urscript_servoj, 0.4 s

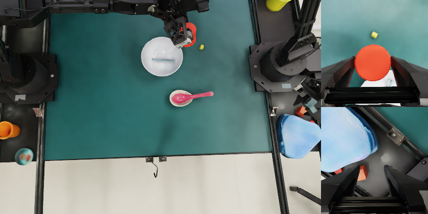R joints 111 -33 61 -15 55 79, -176 -488 94, -18 15 -97, 77 63 -5, 37. L joints 10 26 -12 -1 40 0, 95 -121 144, 8 -57 -82, -99 -17 1, 53. Camera -276 -12 764, 19 -1 -98, -5 -100 0
servoj([1.9390, -0.5840, 1.0717, -0.2613, 0.9534, 1.3791]) # right
rq_move(115) # right
servoj([0.1674, 0.4577, -0.2119, -0.0224, 0.6898, 0.0073]) # left
rq_move(54) # left

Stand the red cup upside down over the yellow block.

servoj([2.3587, -0.4765, 1.0310, -0.2977, 0.9714, 1.5577]) # right
rq_move(111) # right
servoj([0.1678, 0.4620, -0.2303, -0.0175, 0.6962, -0.0007]) # left
rq_move(123) # left
